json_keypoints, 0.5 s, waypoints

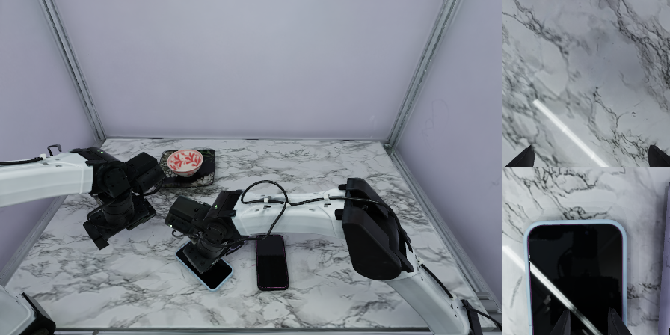R 206 104 26, 27 24 -93, 73 -69 3, 28. L 238 298 89, 23 25 -94, 72 -69 -1, 89. Camera -180 -1 645, 76 -1 -65, 0 -100 1
{"right": {"points": [172.8, 74.3, 137.5, 188.2, 120.2, 25.0, 223.4, 86.9, 26.7]}, "left": {"points": [209.9, 268.0, 202.1, 277.2, 260.0, 89.0, 198.7, 335.8, 89.6]}}

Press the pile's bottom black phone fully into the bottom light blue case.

{"right": {"points": [162.9, 58.0, 185.6, 178.1, 110.0, 75.9, 213.3, 77.3, 75.8]}, "left": {"points": [209.0, 268.6, 202.8, 276.4, 258.9, 89.8, 198.5, 336.0, 89.9]}}
